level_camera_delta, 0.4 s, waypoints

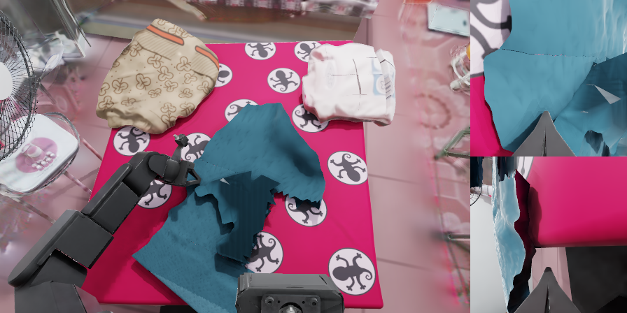R 64 862 -14, -73 47 50, 47 87 -12, 0. L -117 819 347, 64 76 5, 73 -60 -33, 0. Camera 849, -1 89 46, 100 1 0

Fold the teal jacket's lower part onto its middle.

R490443499503497502500 L485525490494497504500
